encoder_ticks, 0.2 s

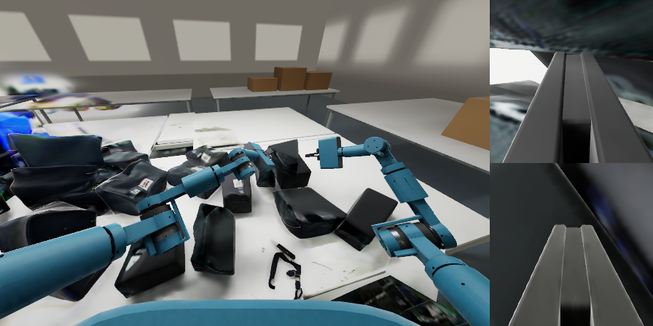R joints 159 -75 63 58 63 -65 -98, 767 -332 175, 63 60 -49, -56 -8 -82, 0. L joints -146 -113 149 -49 -8 43 -4, 747 -123 171, 69 -53 -49, -72 -54 -43, 0. Torso joints 132. Base. Camera 56 2 607, 83 0 -56, 0 -100 0
3859,1200,2770,2706,2762,1312,928,0,388,757,3748,1485,1962,2535,1997,0,132,0,0,2048

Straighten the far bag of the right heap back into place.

3837,1199,2763,2758,2741,1309,970,0,387,752,3748,1492,1965,2532,1995,0,132,0,0,2048
